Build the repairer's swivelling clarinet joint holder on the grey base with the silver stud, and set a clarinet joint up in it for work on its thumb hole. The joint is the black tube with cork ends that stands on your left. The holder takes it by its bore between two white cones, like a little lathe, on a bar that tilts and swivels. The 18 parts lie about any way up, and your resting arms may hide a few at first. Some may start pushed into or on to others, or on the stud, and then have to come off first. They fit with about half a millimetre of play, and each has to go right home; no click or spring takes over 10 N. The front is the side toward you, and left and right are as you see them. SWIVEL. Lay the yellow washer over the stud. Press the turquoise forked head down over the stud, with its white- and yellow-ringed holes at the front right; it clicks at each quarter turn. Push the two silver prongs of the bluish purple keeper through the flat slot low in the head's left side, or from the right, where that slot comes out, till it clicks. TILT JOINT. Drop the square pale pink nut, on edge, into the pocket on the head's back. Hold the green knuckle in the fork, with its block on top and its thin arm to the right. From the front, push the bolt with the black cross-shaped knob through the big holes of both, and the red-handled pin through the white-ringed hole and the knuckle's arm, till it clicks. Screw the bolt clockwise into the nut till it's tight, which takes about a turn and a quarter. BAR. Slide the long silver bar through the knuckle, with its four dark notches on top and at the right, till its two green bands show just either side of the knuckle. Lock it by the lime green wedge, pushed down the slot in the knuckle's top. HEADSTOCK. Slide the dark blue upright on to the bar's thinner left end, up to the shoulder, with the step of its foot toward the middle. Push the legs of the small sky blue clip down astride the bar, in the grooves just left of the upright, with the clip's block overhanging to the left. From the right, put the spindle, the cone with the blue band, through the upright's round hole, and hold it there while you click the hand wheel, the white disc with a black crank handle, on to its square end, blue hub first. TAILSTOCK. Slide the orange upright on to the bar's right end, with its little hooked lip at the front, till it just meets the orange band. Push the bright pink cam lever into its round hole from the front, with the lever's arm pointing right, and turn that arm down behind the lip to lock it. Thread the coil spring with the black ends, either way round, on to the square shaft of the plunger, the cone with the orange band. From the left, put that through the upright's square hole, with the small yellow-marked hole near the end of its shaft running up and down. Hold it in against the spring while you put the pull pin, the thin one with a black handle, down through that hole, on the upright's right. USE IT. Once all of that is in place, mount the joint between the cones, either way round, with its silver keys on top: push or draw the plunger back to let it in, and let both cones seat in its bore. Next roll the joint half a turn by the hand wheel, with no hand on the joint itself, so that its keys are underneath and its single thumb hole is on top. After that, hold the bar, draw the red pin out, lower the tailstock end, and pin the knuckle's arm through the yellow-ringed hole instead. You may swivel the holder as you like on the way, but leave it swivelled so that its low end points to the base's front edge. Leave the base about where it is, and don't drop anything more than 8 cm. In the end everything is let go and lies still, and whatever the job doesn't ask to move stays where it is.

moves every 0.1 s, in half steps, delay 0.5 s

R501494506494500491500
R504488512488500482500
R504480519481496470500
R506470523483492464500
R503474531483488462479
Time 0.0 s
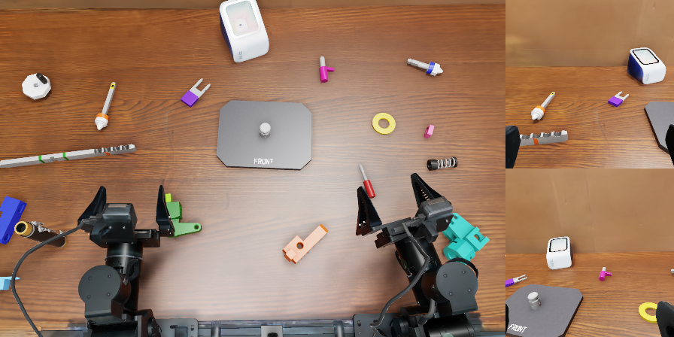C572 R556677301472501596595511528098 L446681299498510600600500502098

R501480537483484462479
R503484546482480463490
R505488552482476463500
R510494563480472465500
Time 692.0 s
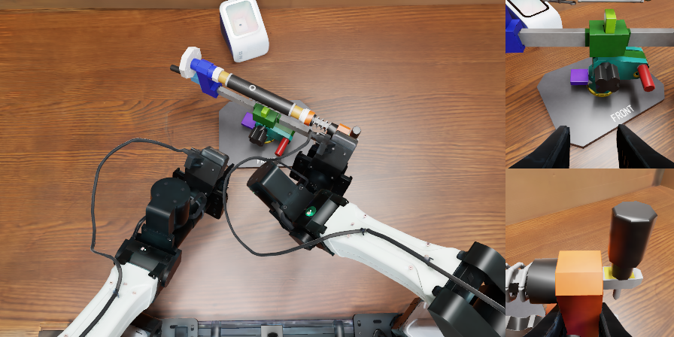C572 R538688324546533582587499451021 L485692315543543579588499453032

hold
hold
hold
hold
R494498491
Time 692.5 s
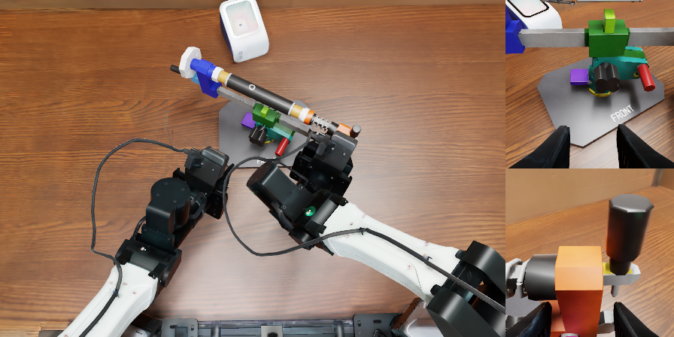C572 R538688324546533582587499451042 L485692315543543579588499453032

R488498482
R478494473501500503500
R472490466503502507500
R472484464505502511500
R474482463510502514500
R486476454501498516500
R496474446491494516500
R506478441482486519500 L513504506
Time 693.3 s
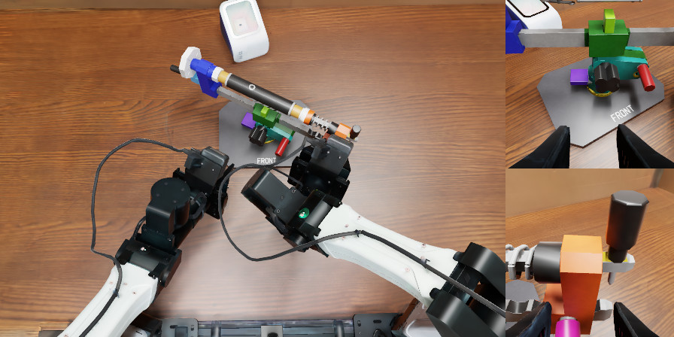C572 R537688320547535581588493452042 L485692315543543579588499453032

R511480442475480526500 L528510509
R516498441468470519500 L543524515
R520520439459464506500 L550532519493494503500
R516532438458456501500 L554530520494492501500
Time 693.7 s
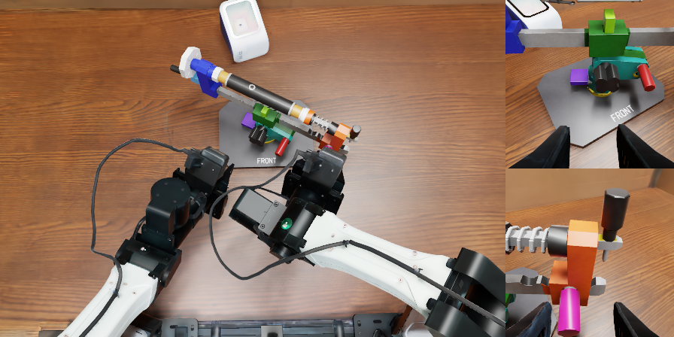C572 R534685313546536581588490454042 L485692315543543579588499453032

R506534441463454501500 L552516526498490499500
R502532455471462500500 L536498529502488497500
R495534461477464499500 L531498526502488497505
R494534462479468498500 L530498523504490498505
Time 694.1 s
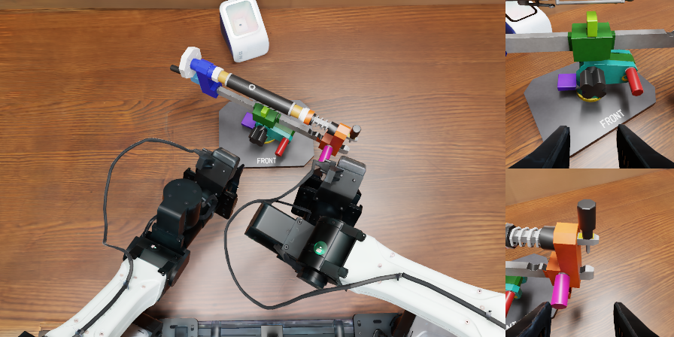C572 R536679305533548581593499463042 L491694315545543578587500450032

R497530462481470499500 L531500521504492498500
R495526468484472499500 L527498521504492498500
R498526474487478498500 L519492522502492497500
R497526476489480498500 L517492521502494497500
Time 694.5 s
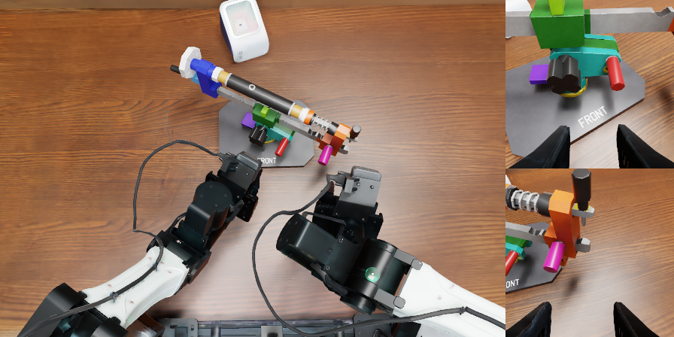C572 R538679298517559579598498480042 L499700315544545577587499451033

R496526478490482500500 L520490521502494497500
R496524478490482500500 L522494517
R496524478490480500500 L523494516502496497500
R497524476490480500500 L522494517505496496500
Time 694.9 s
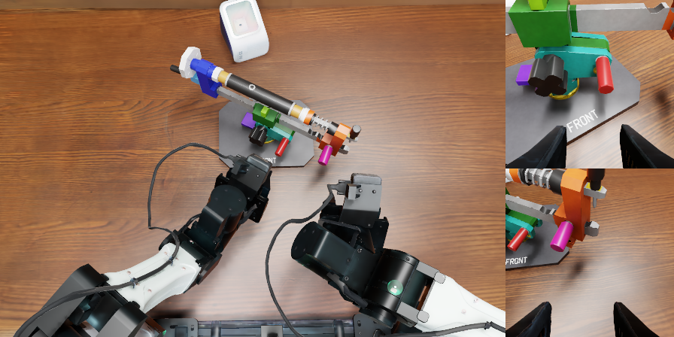C572 R538681295507564577600498492042 L503702315543545578588500452036

R497522479493484500500 L519494518504496498500
R499522484493488500500 L512494518
R498522489493492500500 L509490518
R498522489493494500500 L509488518
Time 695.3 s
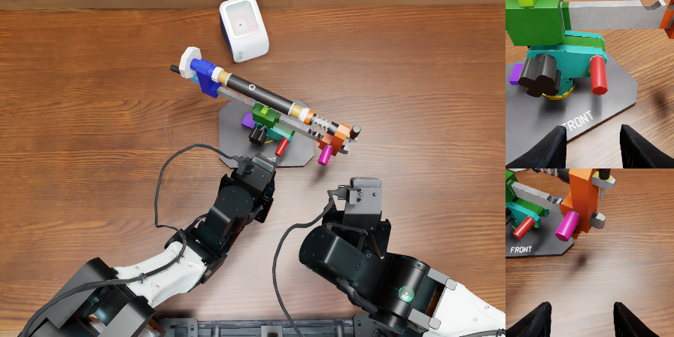C572 R538681293502566575600498499042 L505703315543545578588500453036

R500520490496494499500 L509488518
R498520492496496499500 L510488517
R498516492 L508494513
R498510496 L503500507
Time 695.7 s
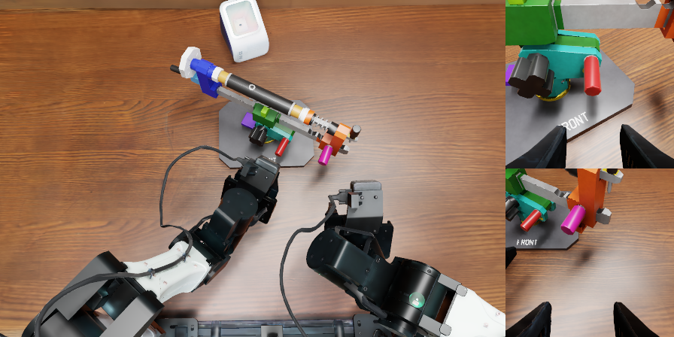C572 R538682291497567574600499505042 L507704315542544579588500453036

R498506496
hold
hold
hold
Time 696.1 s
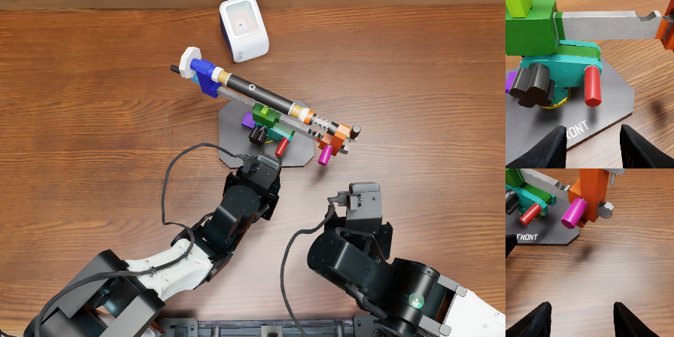C572 R538683290497568573600498506042 L508702317542543580589500454036

hold
hold
L508506517501500498500
L513510531503500499500
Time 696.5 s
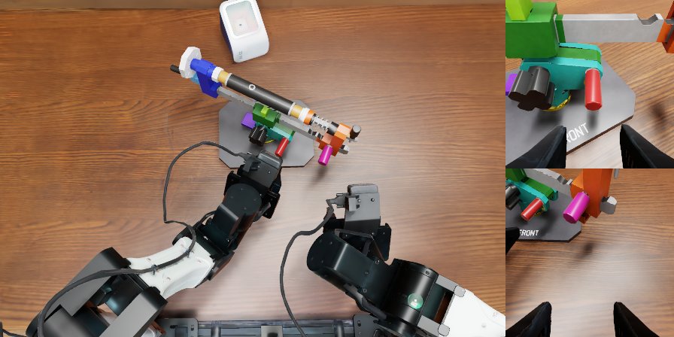C572 R538684290496569573600498507042 L508702317542543580589499454036

L515510535506502499500
L512506532
L507506529
L507506524
L505502518
L503500517
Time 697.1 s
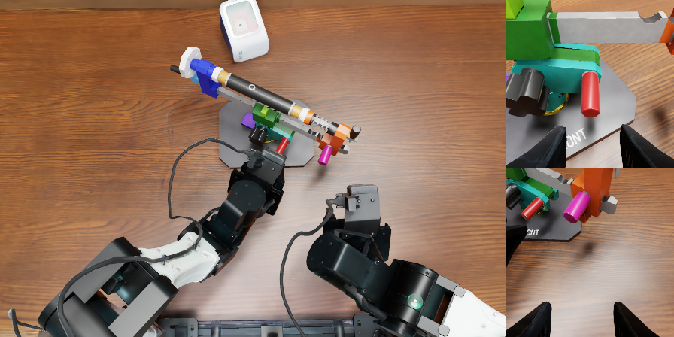C572 R537684290496569573600498507042 L510704320542543580589499454036

L503500517
L504500519
L503500517
L503500514
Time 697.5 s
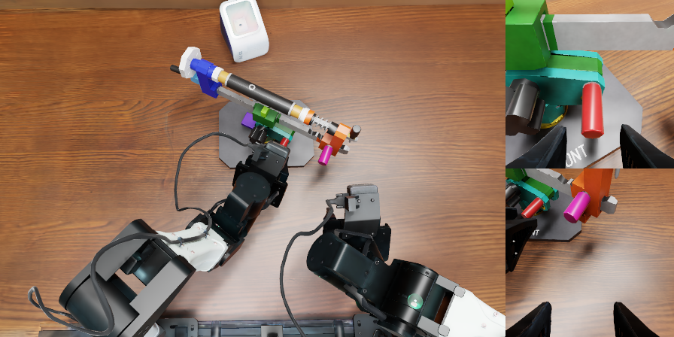C572 R537684290496569573600498507042 L512706324541542581589500455036

L500498510
L498498506
L497496505
L497496505
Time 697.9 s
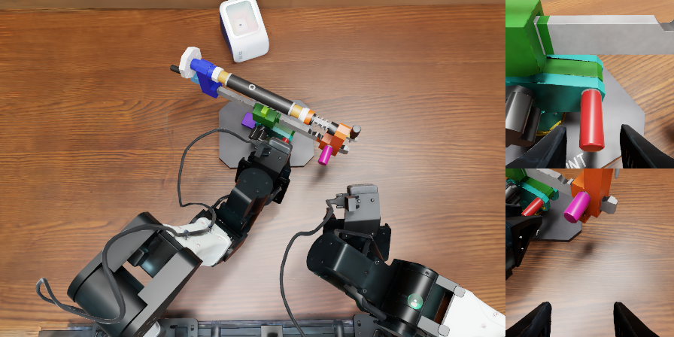C572 R537684290496569573600498507042 L513707326541542581589500455036

L497496505
L497496505
L497498505
hold
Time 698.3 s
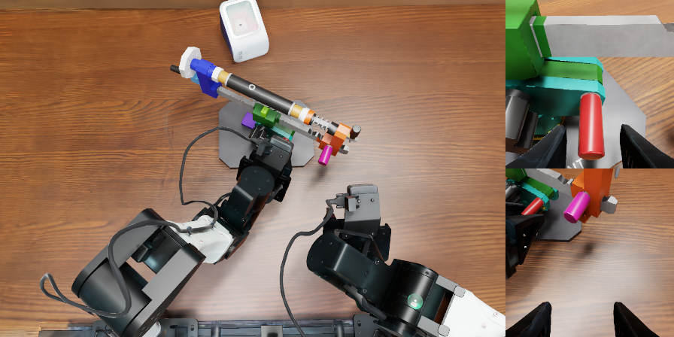C572 R537684290496569573600499507042 L514707327541542581589500455036

hold
hold
hold
L500500500500500500464
L500500500500500500464
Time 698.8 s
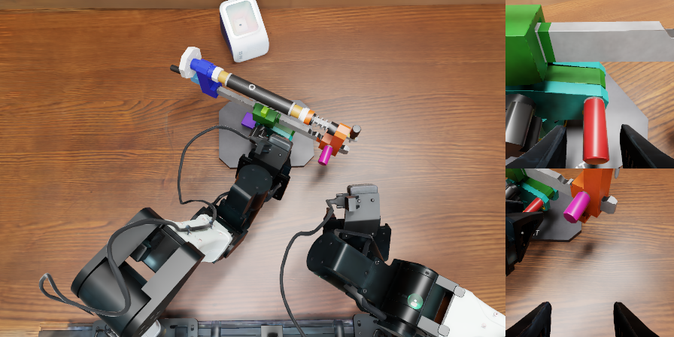C572 R537684290496569573600499507042 L513706327542541581589500454036

L500500500500500500487
L500500500500500500487
L500500500500500500487
hold
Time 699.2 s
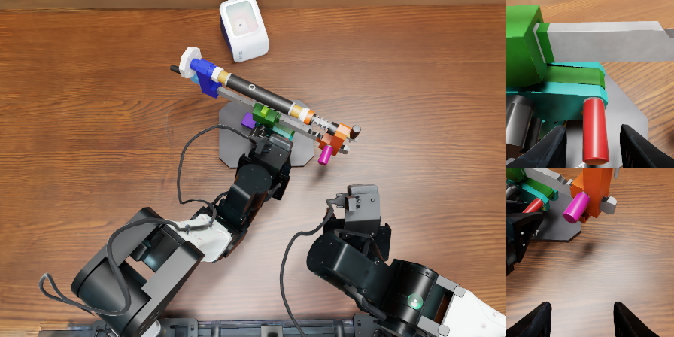C572 R538684290496569573600498507042 L513706327542541581589500454025

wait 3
L498500499500504500490
L496500499500508500490
L492500497500516500490
L489500495502520501490
L486500493501530503490
L481500492502534504490
L480500491502538504490
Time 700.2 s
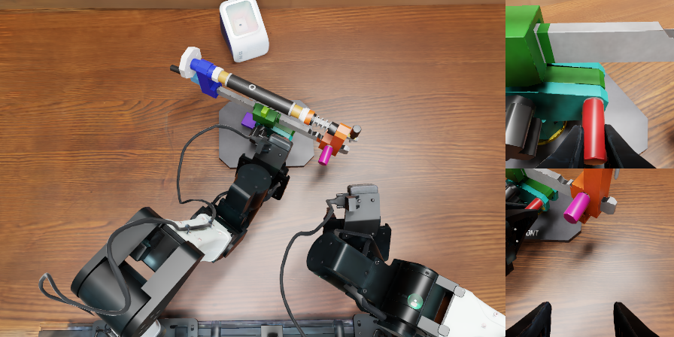C572 R538684290496569573600498507042 L513706327543541581588500453014

L481500492504540505490
L481498492504542505490
L480498494505540506490
L482498495505540506490
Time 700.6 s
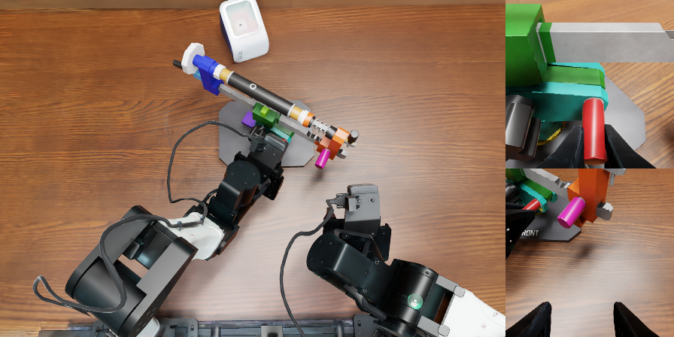C572 R538684290496569573600498507042 L512706327551541576583498445014

L483498496504538505490
L482498498505538503490
L482498498505538503490
L484498499506538502490
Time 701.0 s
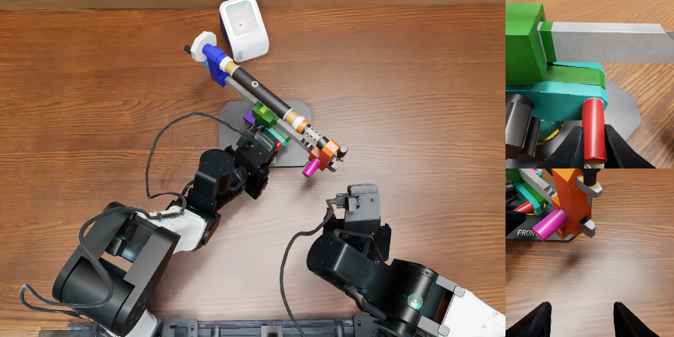C572 R538684290496569573600498507042 L509706326566540564571497429014

L483498500506538502490
L483498500506538502490
L483498503507540500490
L483498503510540500490
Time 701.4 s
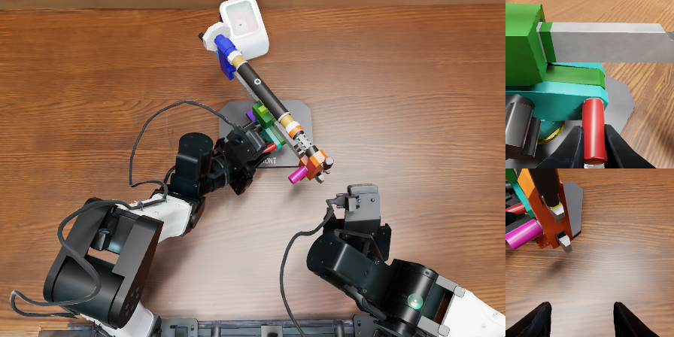C572 R538684290496569573600498507042 L505706326576541550556497417014

L485498504512538501490
L491496503514528500490
L491498506514526500490
L489498505510528500490
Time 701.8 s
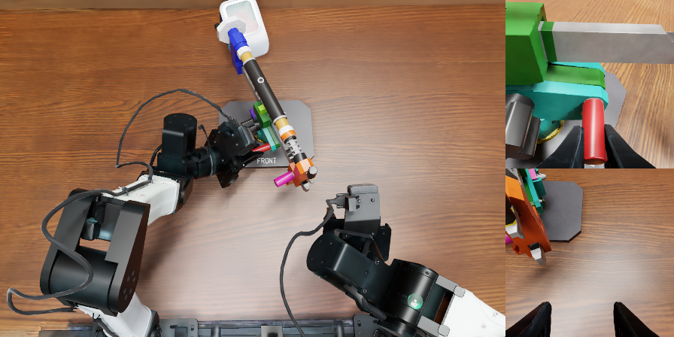C572 R538684290496569573600498507042 L502706326585542533539495408014

L491498506510524500490
L491498506516526499490
L490498508513528499490
L493498507514526497490
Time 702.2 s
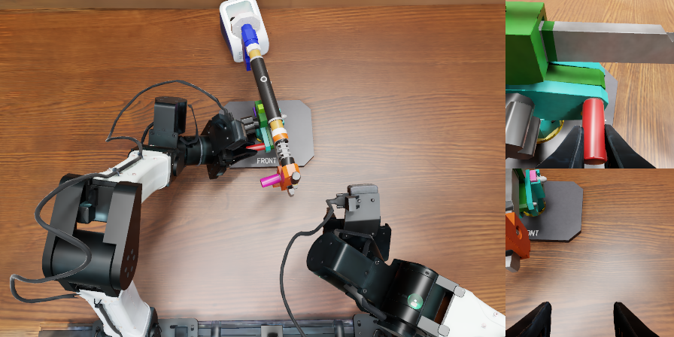C572 R538684290496569573600498507042 L499706327589541519523495403014

L497498508517518497490
L501498503514510497490
L502498501508506498490
hold
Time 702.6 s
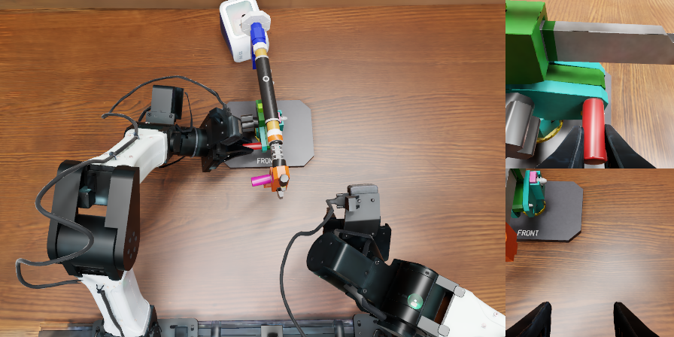C572 R538684290496569573600498507042 L498706328591542507511493401014

L503498499
L503498499
L503498499
L503498499
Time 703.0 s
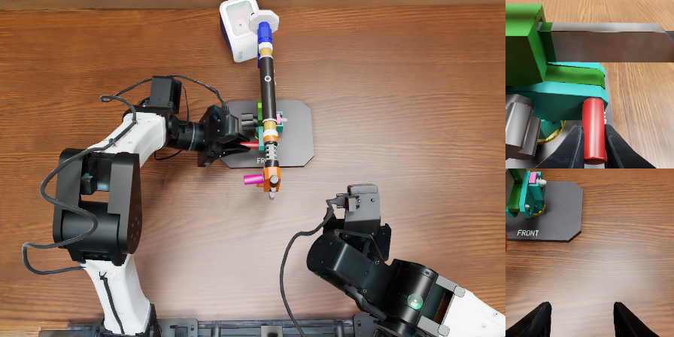C572 R538684290496569573600498507042 L496706329591541501503498400014

L503498499
L503498499
R499512502489498498500 L500498500
R496526502479496498500 L497500501
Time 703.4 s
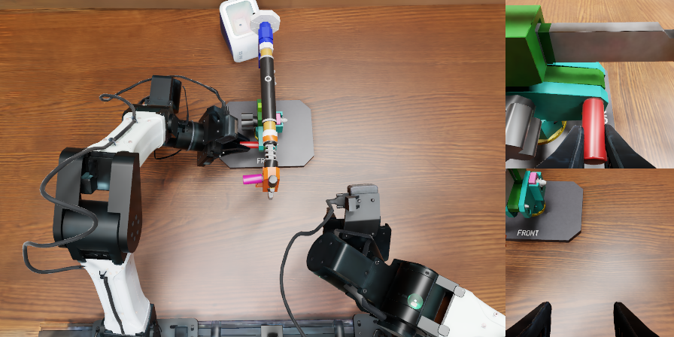C572 R538684290496569573600498507042 L496706329591541501501499400014

R489542498465490498506
R482550495457486499506
R472548491451482505500
R464542490449480511500
R456532489450478519500
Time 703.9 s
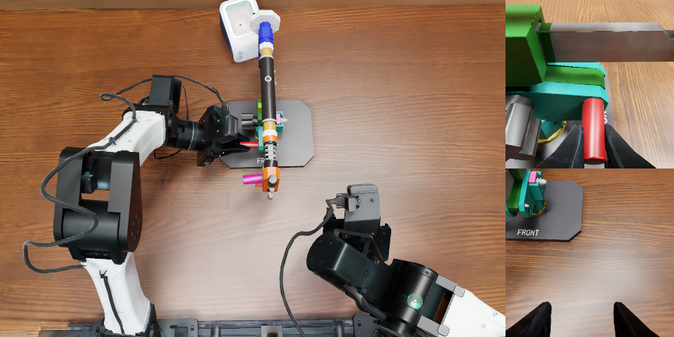C572 R538685290496570572600498507042 L496706329591541501501499400014

R455528488450478524500
R454520490452478528500
R451514491453478533500
R450508492457478538500
